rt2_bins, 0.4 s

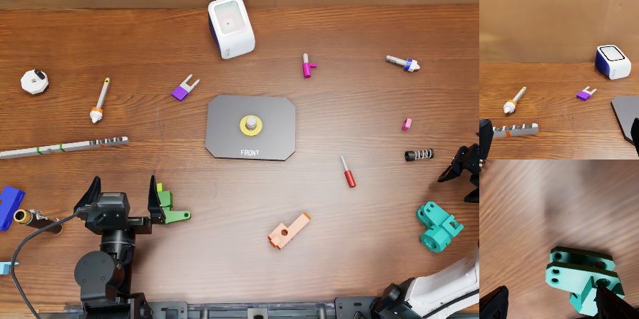R 242 -404 92, -15 29 -94, -63 -76 -14, 62. L 244 248 178, 100 -1 -10, -1 -100 -1, 98. Camera 49 44 896, 31 -1 -95, -2 -100 0

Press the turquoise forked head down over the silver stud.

0 108 120 129 127 145 107 95 128 128 128 128 128 128 1
